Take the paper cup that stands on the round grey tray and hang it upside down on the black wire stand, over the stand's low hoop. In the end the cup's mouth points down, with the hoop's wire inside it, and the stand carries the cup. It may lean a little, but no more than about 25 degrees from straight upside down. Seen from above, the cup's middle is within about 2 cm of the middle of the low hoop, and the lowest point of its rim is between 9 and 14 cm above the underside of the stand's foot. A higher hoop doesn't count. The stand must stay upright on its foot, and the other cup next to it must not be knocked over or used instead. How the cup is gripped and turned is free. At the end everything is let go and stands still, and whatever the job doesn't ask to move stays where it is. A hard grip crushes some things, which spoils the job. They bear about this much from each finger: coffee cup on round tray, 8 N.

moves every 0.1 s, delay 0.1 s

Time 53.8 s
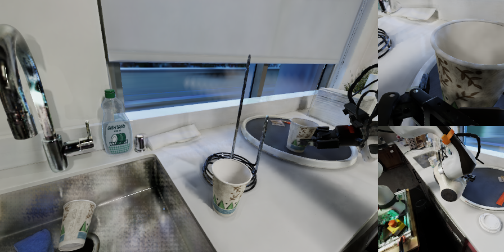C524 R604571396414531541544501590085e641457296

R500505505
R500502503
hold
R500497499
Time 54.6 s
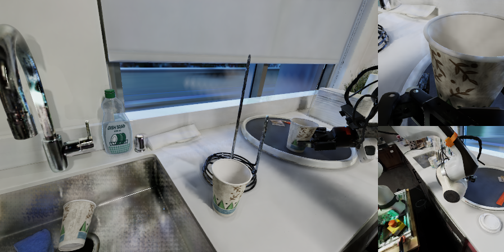C524 R603573397414530540542499591085e641459298

R502499499
R501499499
hold
hold
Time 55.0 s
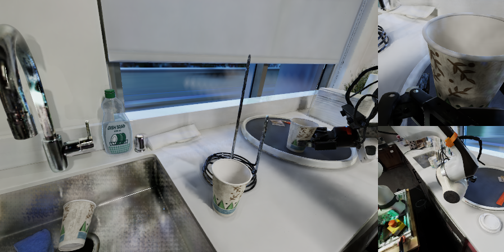C524 R604572398414530541542499591085e641459298

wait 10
R500499499499500499485
R500499499499500499485
R500499499499500499487
hold
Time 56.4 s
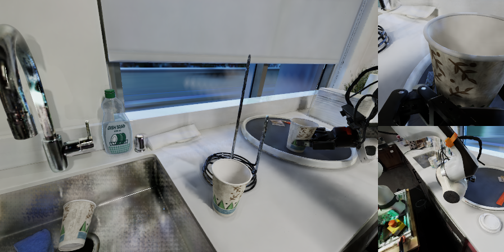C524 R604572397414530541542499591072e641459298

hold
hold
hold
hold
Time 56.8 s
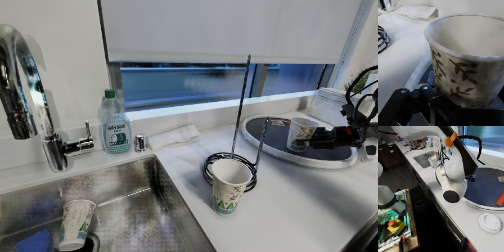C524 R604572397414530540542499591070e641459298

hold
hold
hold
R500497500
